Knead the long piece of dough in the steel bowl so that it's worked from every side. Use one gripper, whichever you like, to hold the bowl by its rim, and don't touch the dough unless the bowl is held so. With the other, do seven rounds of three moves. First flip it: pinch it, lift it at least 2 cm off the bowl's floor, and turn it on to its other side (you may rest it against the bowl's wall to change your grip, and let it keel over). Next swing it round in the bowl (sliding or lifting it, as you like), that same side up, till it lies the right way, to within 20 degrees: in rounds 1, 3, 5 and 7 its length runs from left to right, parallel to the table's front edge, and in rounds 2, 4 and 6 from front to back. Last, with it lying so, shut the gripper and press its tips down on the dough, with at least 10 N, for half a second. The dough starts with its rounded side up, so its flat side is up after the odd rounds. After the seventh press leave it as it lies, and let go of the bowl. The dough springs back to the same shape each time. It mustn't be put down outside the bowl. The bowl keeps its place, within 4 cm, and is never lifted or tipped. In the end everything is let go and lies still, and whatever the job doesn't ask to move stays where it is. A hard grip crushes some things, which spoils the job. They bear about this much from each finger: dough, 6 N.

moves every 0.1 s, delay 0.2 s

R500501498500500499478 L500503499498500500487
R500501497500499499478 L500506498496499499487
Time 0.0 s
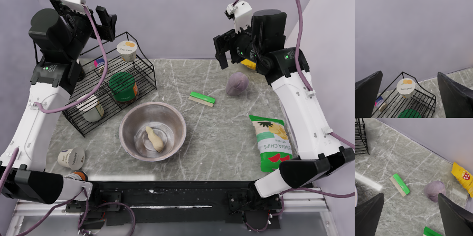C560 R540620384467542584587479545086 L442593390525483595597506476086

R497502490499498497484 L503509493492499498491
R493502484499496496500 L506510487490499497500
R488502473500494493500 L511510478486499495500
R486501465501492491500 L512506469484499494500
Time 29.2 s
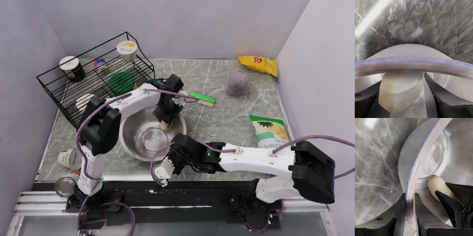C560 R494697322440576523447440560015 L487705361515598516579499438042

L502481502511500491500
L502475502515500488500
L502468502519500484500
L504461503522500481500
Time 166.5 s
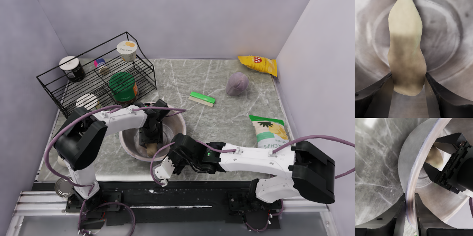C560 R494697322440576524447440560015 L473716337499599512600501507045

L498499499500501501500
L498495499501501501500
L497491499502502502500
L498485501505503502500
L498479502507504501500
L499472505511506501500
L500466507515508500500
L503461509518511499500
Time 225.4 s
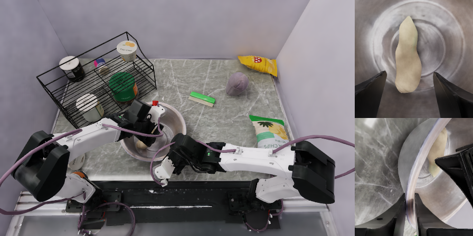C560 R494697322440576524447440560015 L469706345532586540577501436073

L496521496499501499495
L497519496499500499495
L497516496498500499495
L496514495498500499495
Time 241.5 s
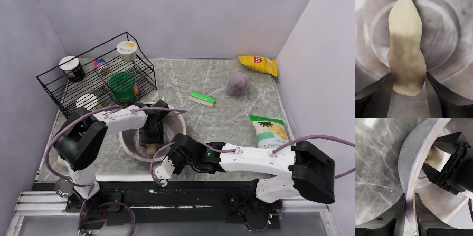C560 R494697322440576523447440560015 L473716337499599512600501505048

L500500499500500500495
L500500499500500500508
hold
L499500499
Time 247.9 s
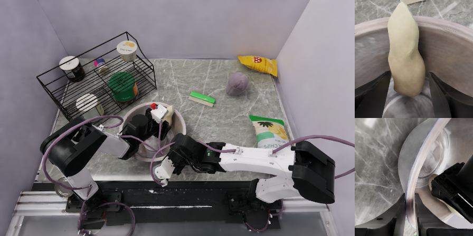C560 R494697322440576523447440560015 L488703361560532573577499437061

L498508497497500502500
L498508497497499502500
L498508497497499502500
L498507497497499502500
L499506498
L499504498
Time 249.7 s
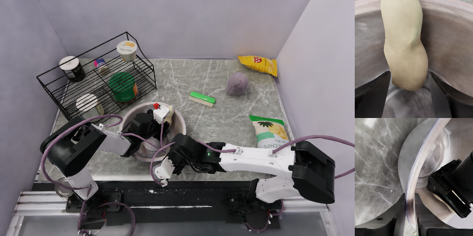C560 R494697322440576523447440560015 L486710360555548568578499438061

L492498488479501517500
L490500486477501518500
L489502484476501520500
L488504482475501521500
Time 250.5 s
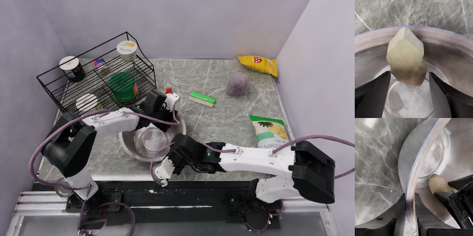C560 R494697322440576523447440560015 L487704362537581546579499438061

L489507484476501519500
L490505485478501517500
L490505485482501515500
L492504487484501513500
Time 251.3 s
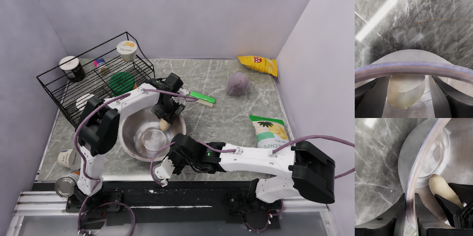C560 R494697322440576523447440560015 L488704363515597520579500438061

L497503493497501502500
L497503493497501502500
L497503493497501502495
L497503493497501502495
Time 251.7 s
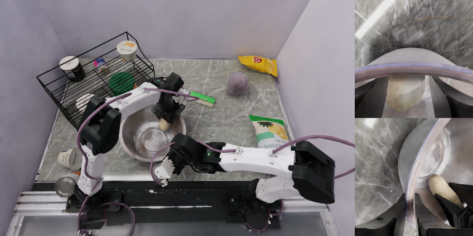C560 R494697322440576523447440560015 L488704363515597519579500438061

L497503494497501502495
L498503495497501501495
L499502496498500501495
L499500498499500500495
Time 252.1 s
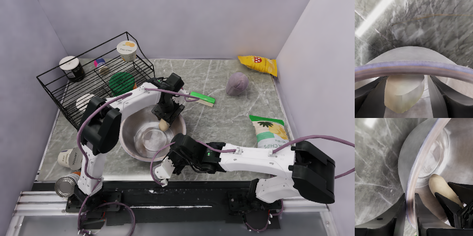C560 R494697322440576523447440560015 L487705362513598517579500438055

L500499500500500500495
L500499501500500500495
L500499501501500500495
L500499501501500500495
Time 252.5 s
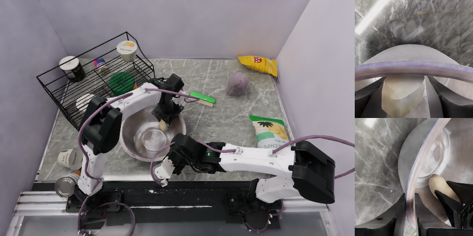C560 R494697322440576523447440560015 L487705361513598516579500438048

L500499501501500500495
L500499501500500499495
L500499501500500499495
L500499501500500499495
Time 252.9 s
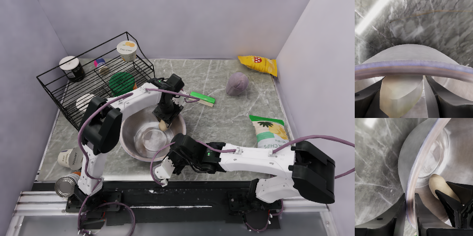C560 R494697322440576523447440560015 L487705361513598516578500438043

L500499501501500500495
L500499501501500500508
L501498502501500499500
L502497503502500498500
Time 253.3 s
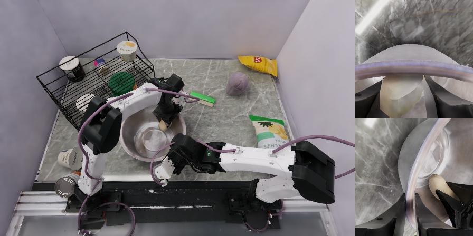C560 R494697322440576523447440560015 L487705361513598516578500438041

L502492503505500496500
L502487503507500494500
L502480503511500491500
L503473503515500488500
L503466502519500484500
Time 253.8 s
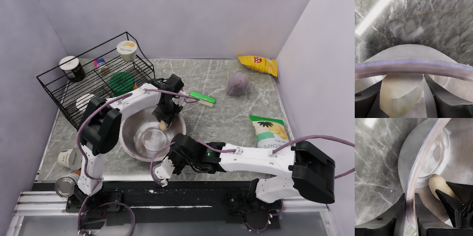C560 R494697322440576524447440560015 L487705360514597518578500438041

L505459505523500480500
L508456509526500476500
L512456512528499474500
L513460515528499473500
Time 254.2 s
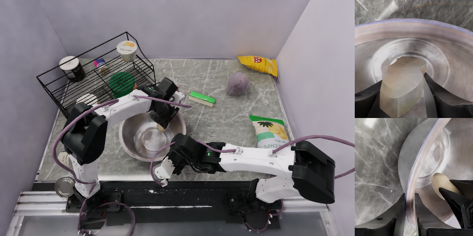C560 R494697322440576524447440560015 L484699357524592530578500438041

L514463517528499473500
L514462518529499472500
L513460519530499471500
L511457516530498469500
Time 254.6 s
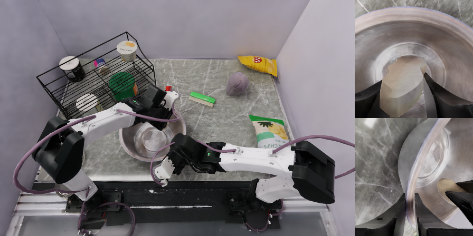C560 R494697322440576524447440560015 L484695356539579547578499437041

L510454514531498469500
L507457510532499468500
L505460507533499468500
L503467504530499469500
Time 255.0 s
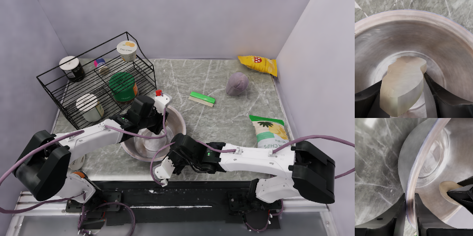C560 R494697322440576524447440560015 L483694355552560561578496438041

L502470504528499471500
L504470505524500475500
L505469507520500480500
L506472507516500484500
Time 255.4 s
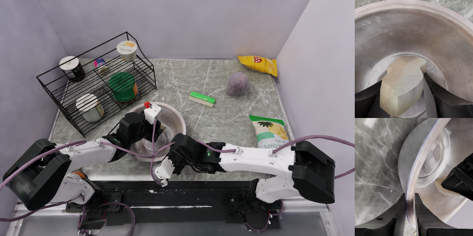C560 R494697322440576524447440560015 L480698351559541570578493438041

L505475507512500487500
L503481504509500490500
L502485503507500492500
L501488502505500493500
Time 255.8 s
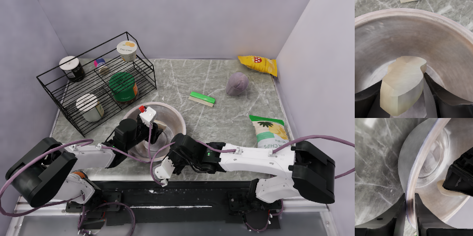C560 R494697322440576524447440560015 L481696352561531572578492438041

L501491502504500494500
L501492501504500494500
L500493501504500495500
L501491501504500494500
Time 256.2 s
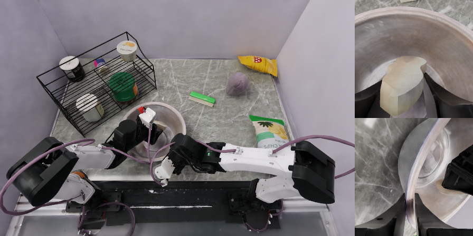C560 R494697322440576524447440560015 L480698351561532572578491438041

L502488503505500494500
L502486504505500493500
L502485504506500493500
L502485504506500493500
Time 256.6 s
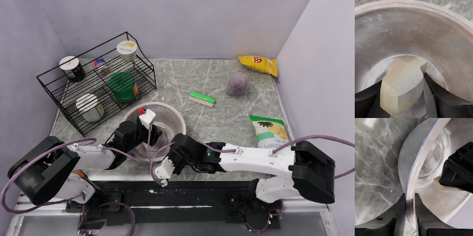C560 R494697322440576524447440560015 L480699350561533572578491438041

L502485504506500494500
L503485505505500494500
L503485505505500495500
L503488504504500496500
L502491502503500497500
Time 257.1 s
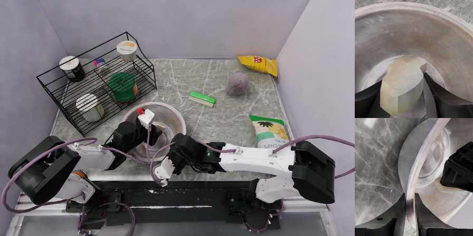C560 R494697322440576524447440560015 L480698351562530573578490438041

L501495501
hold
hold
hold
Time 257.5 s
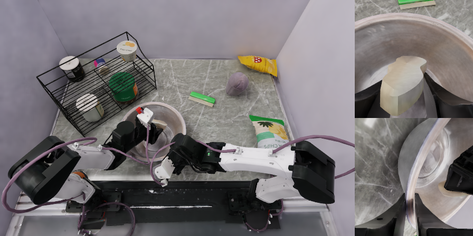C560 R494697322440576524447440560015 L480695352563526573577489438041

hold
L500499501501500500500
L501496502502500499500
L502500503503500498500
L503504504503500498500
L503514504
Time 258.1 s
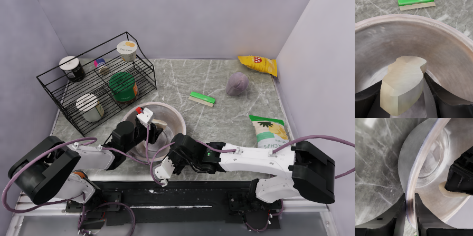C560 R494697322440576524447440560015 L481695352563524574577490437041

L503518504501500500500
L502516503500500501500
L502513502500500501500
L501504502501500500520
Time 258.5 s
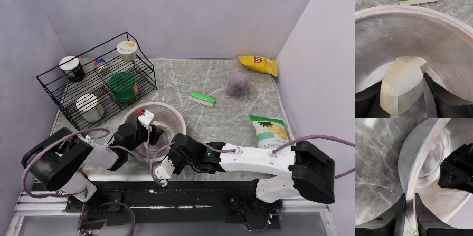C560 R494697322440576524447440560015 L481702352563527573577489438041

L501501501501500500520
L501500500501500500515
L500504499
L499506499
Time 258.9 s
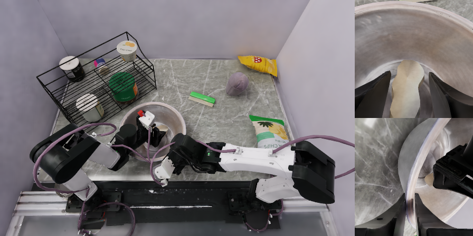C560 R494697322440576524447440560015 L481701353563524574577489438061

L499508498498500502500
L499509498497500503500
L497510496497500503500
L496510494496500504500
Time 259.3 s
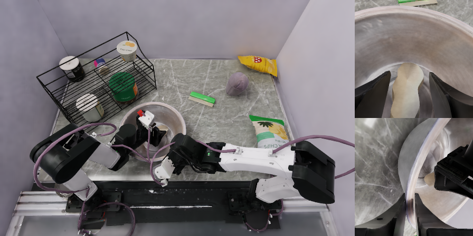C560 R494697322440576524447440560015 L482701353563523574577489437061

L493513490494501506500
L490515487492501507500
L487514484489501510513
L485512483488501512513
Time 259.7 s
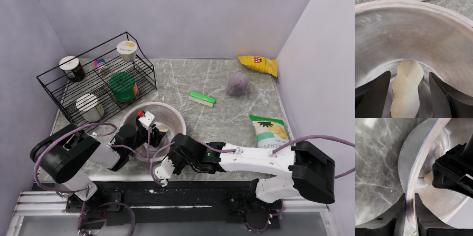C560 R494697322440576524447440560015 L481704352562528573578489438061

L485509484485501515509
L486510485483501518500
L489509489481502521500
L489507491480502523500
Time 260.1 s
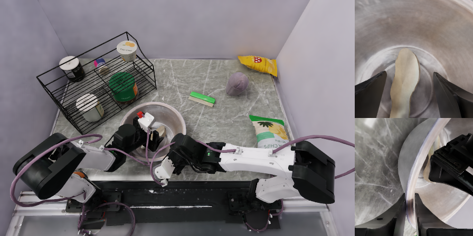C560 R494697322440576524447440560015 L478704348560540569578490438073

L489506490478502525500
L488505488478502525500
L488503488479502524500
L489504488480502524500
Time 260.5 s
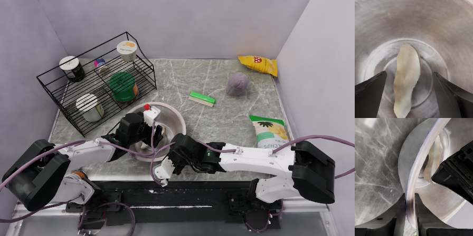C560 R494697322440576524447440560015 L478702349553559561579492439073

L491507488481502522500
L492507489483502520500
L492505490488502515500
L494501493492502512500
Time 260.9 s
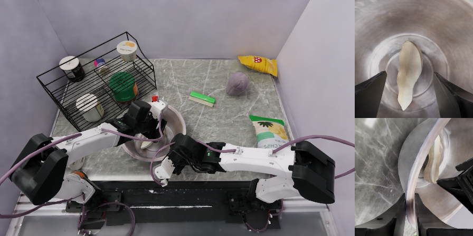C560 R494697322440576524447440560015 L478700350543575550579495439073

L495501493495502509500
L496500494497502507500
L497500494498502505500
L497500495498502505500
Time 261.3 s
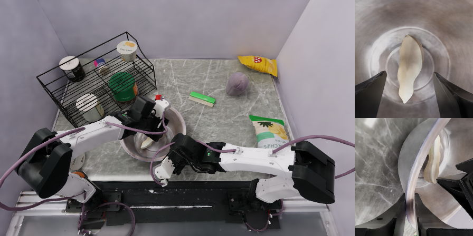C560 R494697322440576524447440560015 L477700349539580546579496439073

L497499496499502504500
L498499496499502504500
L498499497499502503500
L499498498
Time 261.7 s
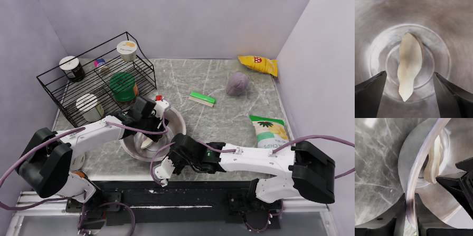C560 R494697322440576524447440560015 L477700348538581545579497439073

hold
hold
hold
hold
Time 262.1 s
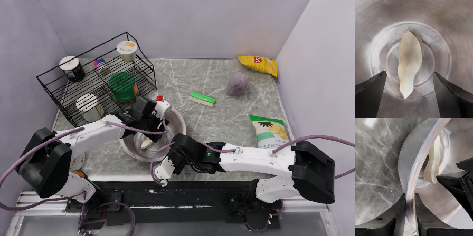C560 R494697322440576524447440560015 L476700348537582544578498438073

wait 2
L501501501500501500500
L502501500500502501500
L503504501499504502500
L504506502498505502500
L504510503497506503500
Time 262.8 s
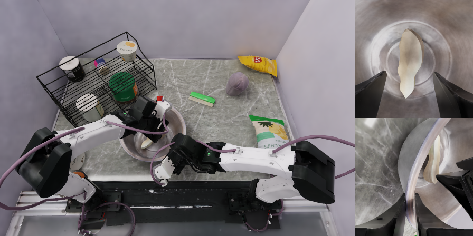C560 R494697322440576524447440560015 L477700348536582543577499437073

L504513503497506503500
L504516502496507502500
L505519502496507502500
L505520502496507501500
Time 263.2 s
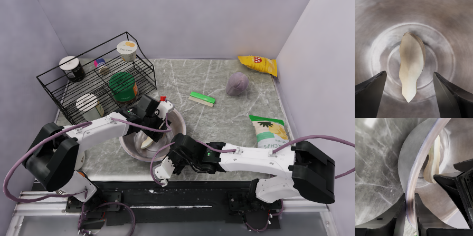C560 R494697322440576524447440560015 L477704350534585540574501433073

L507520503497506500500
L507518504499504498495
L507515506500503497495
L506513504501502496495
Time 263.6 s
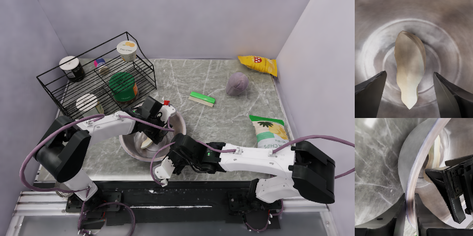C560 R494697322440576524447440560015 L478711349532588534571501429072

L504513501500501497495
L501513499499501498495
L499514496498501498495
L498512494498501499495
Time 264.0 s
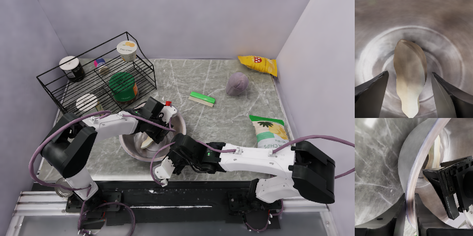C560 R494697322440576524447440560015 L479713351534587535570501429065

L498510494498500499495
L498508495498500498495
L498508495498500498495
L498508495498500499495
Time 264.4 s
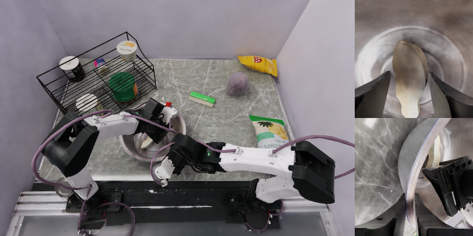C560 R494697322440576524447440560015 L479714351534587535570501429059

L498506496498500499495
L499503498498500499495
L500501500499500499495
L499501500499500499495
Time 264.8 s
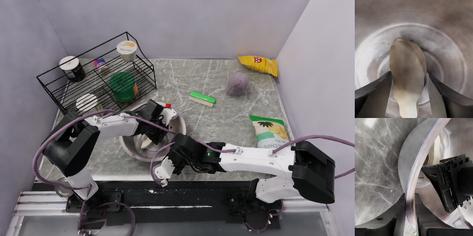C560 R494697322440576524447440560015 L479716350535588534569500428052

L499501500500499500495
L499501500500499500495
L499500500500500500495
L499500500500500500495
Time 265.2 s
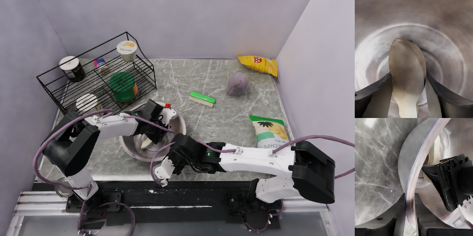C560 R494697322440576524447440560015 L479716350536587533569499428046

L500500500500500500495
L500500500500500500495
L499499499499500501508
L499498498
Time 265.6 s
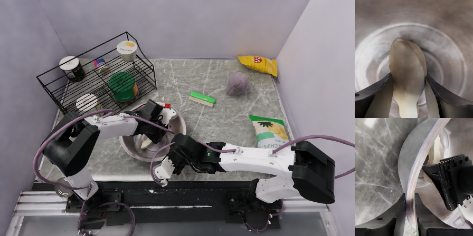C560 R494697322440576524447440560015 L479716350536587533570499428044

L499496497499503501500
L500493496499506501500
L501490494499512501500
L501487493499517501500
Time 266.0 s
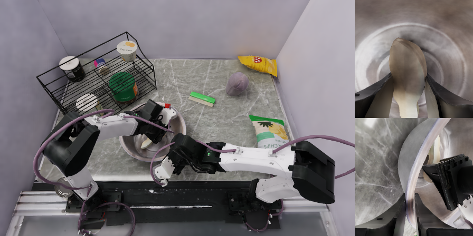C560 R494697322440576524447440560015 L479716350536587533569499428044

L501486492499523500500
L502485492499527499500
L502485491500530499500
L503486490500532499500
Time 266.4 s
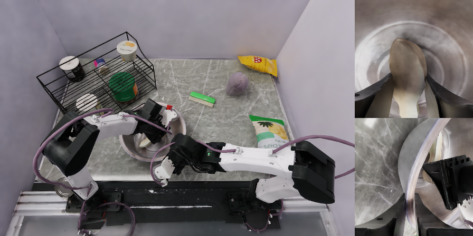C560 R494697322440576524447440560015 L478716349540588527557499418044

L504486491500533498500
L505486492500533497500
L505486496501532497500
L506488497501530497500
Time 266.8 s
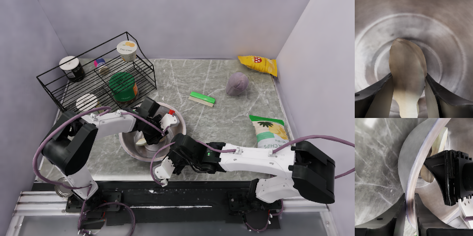C560 R494697322440576524447440560015 L478715346545588514533498405044

L505490497500526498500
L505490497500522498500
L505490498500517497500
L505490500500512497500
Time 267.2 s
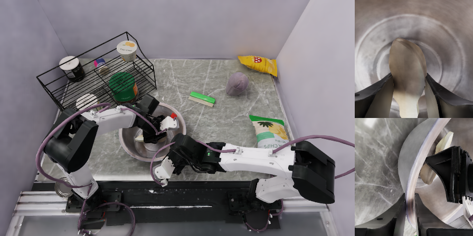C560 R494697322440576524447440560015 L478714346548588503509499400044

L505490500499508497500
L505490501499505498500
L505490500499503498500
L505490500499503498500
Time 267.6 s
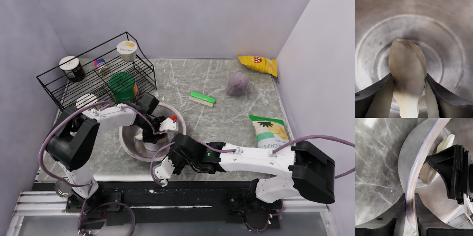C560 R494697322440576524447440560015 L478714346548588500501499400044

L505492501499502497500
L506493502500502497500
L506498502500502497500
L504503502
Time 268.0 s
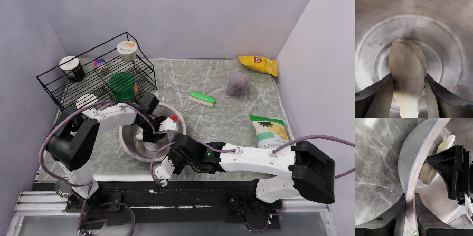C560 R494697322440576524447440560015 L478713346549587499500499400044

L504505501
L503506500
L503503500500501498515
L502502499500501498515
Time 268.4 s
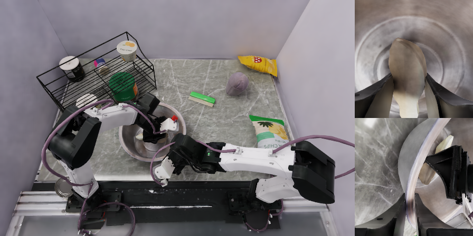C560 R494697322440576524447440560015 L479715346549587498500498400044

L502501499499501499512
L501502498
L500502498
L501501498
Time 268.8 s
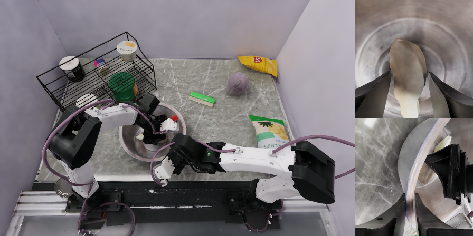C560 R494697322440576524447440560015 L479715346549587499500499400059

L499500497499500500500
L497499496498499502500
L496493495498498503500
L495486494497497505500
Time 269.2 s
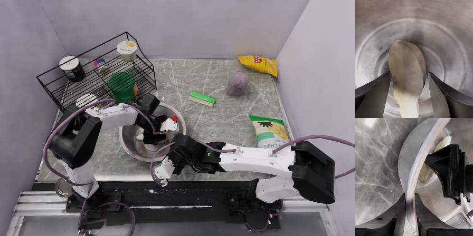C560 R494697322440576524447440560015 L479715346550587498499498400059

L495478495498497506500
L497469498499496507500
L498465500501496507500
L497462499502495507500
